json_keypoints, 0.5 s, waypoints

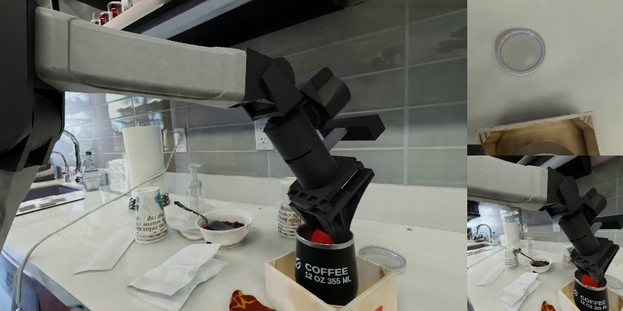R 445 -179 106, 53 -22 -82, -38 -92 0, 32. Camera 118 -324 272, 69 72 -9, 72 -69 -7
{"arm": {"points": [381.3, -152.8, 204.3, 455.0, -155.4, 106.2, 435.4, -203.1, 106.2]}}

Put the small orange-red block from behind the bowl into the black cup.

{"arm": {"points": [376.1, -149.4, 204.6, 448.8, -154.6, 106.6, 431.3, -197.1, 106.6]}}
